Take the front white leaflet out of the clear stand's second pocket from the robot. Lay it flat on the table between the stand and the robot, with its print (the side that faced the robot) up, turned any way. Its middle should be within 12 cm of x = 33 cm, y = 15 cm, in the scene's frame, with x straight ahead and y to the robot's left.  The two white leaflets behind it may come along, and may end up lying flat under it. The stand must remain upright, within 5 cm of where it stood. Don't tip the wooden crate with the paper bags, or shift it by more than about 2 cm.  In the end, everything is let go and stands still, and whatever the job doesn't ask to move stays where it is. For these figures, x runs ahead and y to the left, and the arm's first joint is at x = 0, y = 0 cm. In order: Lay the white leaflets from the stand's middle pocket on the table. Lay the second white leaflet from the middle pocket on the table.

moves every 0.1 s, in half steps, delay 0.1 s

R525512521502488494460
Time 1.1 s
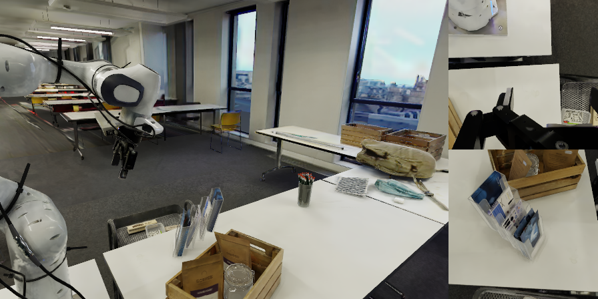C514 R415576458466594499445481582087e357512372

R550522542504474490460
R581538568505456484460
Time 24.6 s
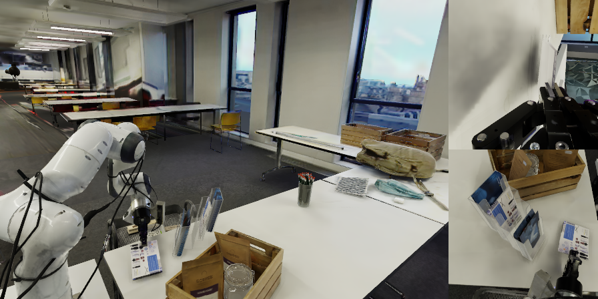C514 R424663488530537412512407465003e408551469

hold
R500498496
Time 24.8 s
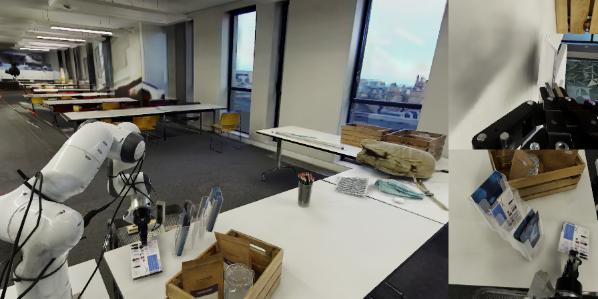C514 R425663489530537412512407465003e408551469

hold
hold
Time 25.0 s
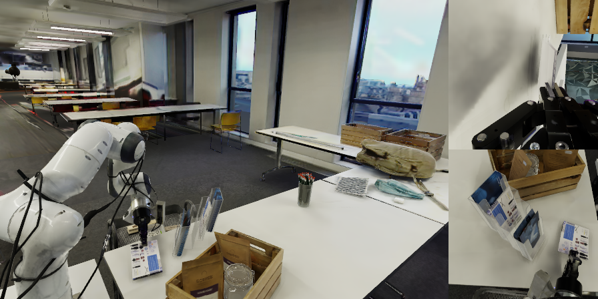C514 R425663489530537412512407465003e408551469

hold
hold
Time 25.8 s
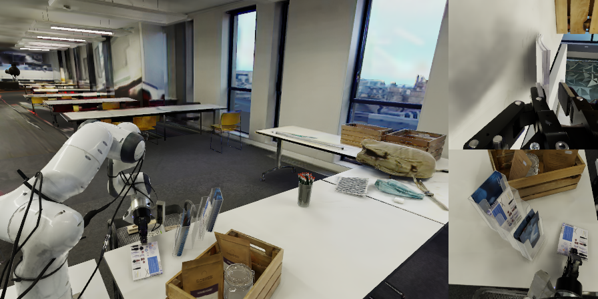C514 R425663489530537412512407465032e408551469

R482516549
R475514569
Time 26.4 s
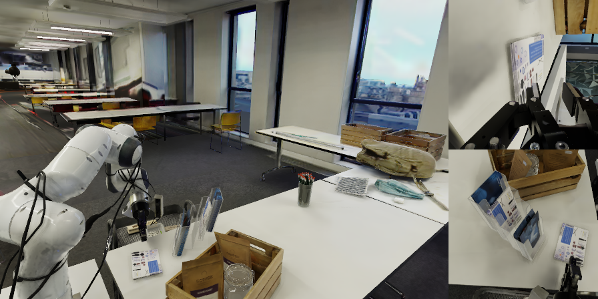C514 R420658501533537413510407464036e403556473

R477404561498504508540
R480406545498504508540
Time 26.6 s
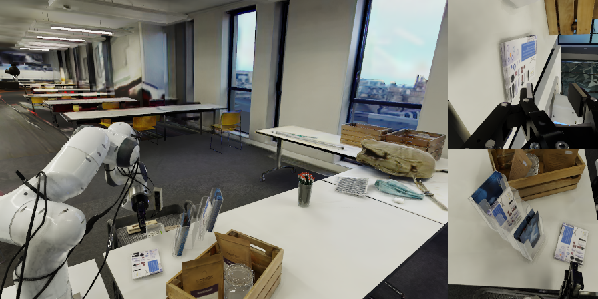C514 R419651506533537413509407464054e401556473

R485436525498504508533
R489466513498504508524
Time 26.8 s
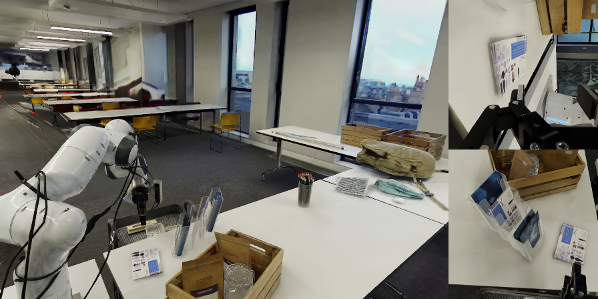C514 R418644509532537413509407464072e400555473

R492490504498502510515
R492502500496502510506
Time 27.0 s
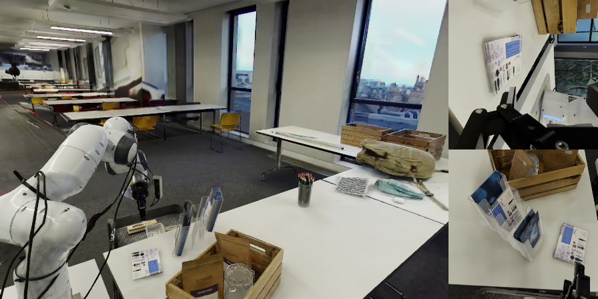C514 R418642510532538413509408463088e400554472

R492506498496502508500
R492506500496502508500
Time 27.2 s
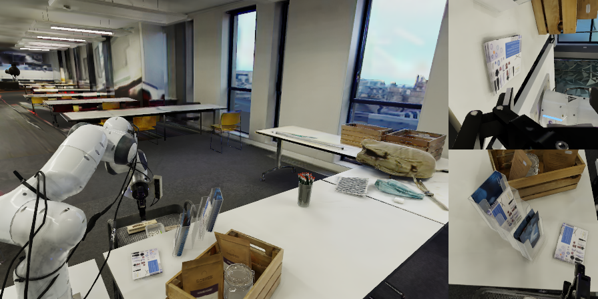C514 R418642509532538413510407464087e400554472

R494506500498502506500
R496506502
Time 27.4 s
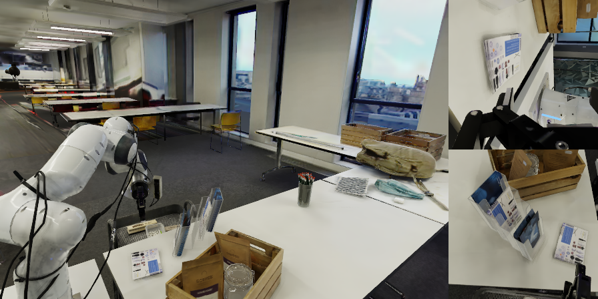C514 R417642509531538413511407464087e400554472

R498506502
R500504502
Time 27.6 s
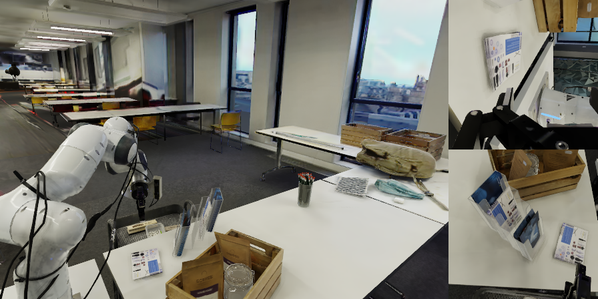C514 R417642509531538413512407464087e400554473

hold
hold
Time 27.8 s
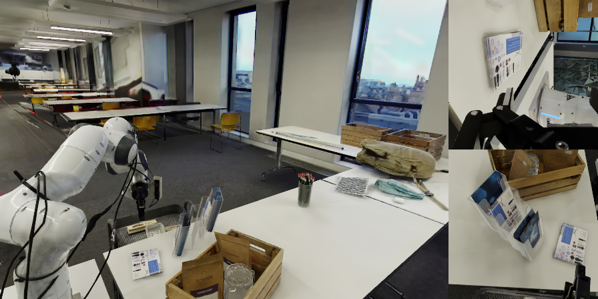C514 R417643509530538412512407464087e400555473

hold
hold
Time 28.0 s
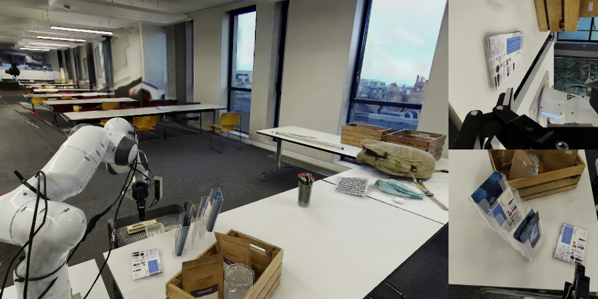C514 R417643509530538412512407464087e400555473

hold
hold
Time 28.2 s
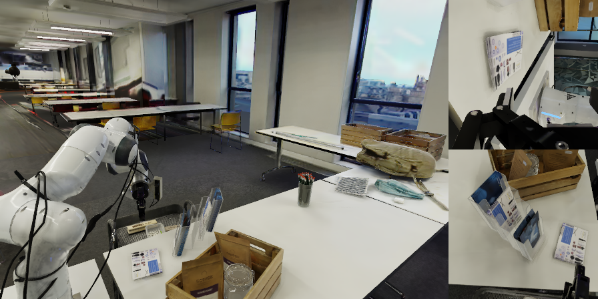C514 R417643509530538412512407464087e400555473

hold
hold
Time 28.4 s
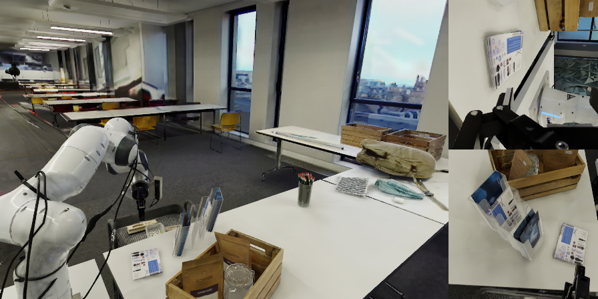C514 R417643510530538412512407464087e400555473

hold
hold
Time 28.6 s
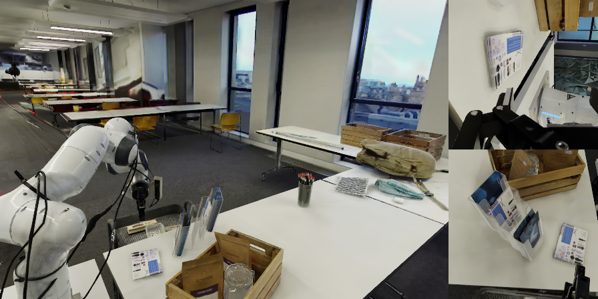C514 R417643510530538412512407464087e400555473

hold
hold
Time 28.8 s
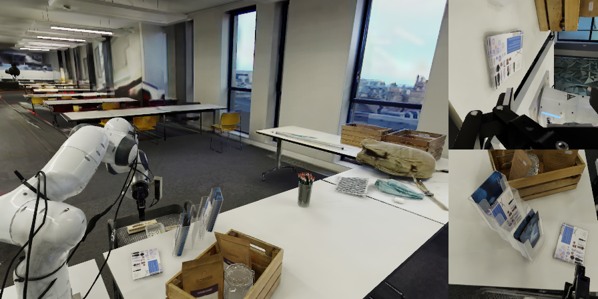C514 R417643510530538412512407464087e400555473

hold
hold
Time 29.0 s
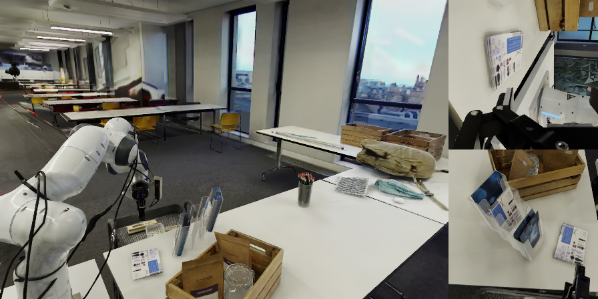C514 R417643510530538412512407464087e400555473

hold
hold
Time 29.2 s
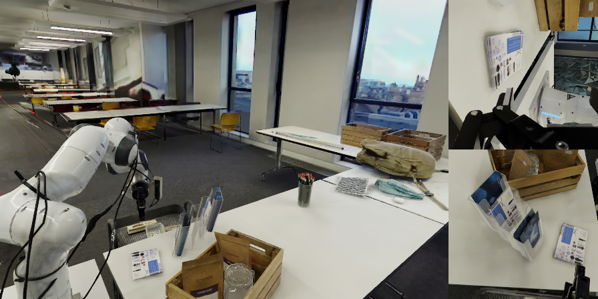C514 R417643510530538412512407464087e400555473

hold
hold
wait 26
done
